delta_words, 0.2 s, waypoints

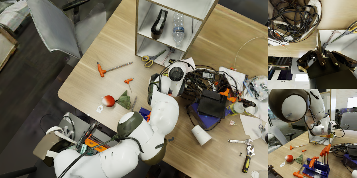R 296 1200 487, 26 83 50, -89 1 45, 14. Camera 1345, 1 97 26, 100 -1 0

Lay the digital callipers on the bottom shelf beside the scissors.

R left 22 down 4 near 24 tipnear 1 cw 3 tipleft 1 close 14
